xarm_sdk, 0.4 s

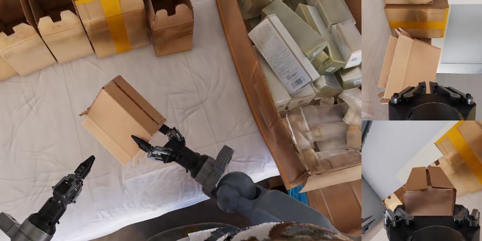R 413 96 166, 69 72 0, 58 -56 -59, 85. L 342 228 209, 74 -67 -5, 4 -3 100, 9. Camera 103 46 1071, 33 -6 -94, -17 -99 0
right.set_servo_cartesian([413.5, 96.4, 165.6, -90.2, -53.6, -43.6])
right.set_gripper_position(704)
left.set_servo_cartesian([341.8, 227.7, 208.8, 92.7, 0.2, 47.5])
left.set_gripper_position(77)

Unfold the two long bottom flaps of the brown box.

right.set_servo_cartesian([414.9, 91.4, 165.8, -132.2, -89.6, -2.5])
right.set_gripper_position(578)
left.set_servo_cartesian([344.2, 226.5, 198.9, 91.9, 0.2, 43.1])
left.set_gripper_position(0)
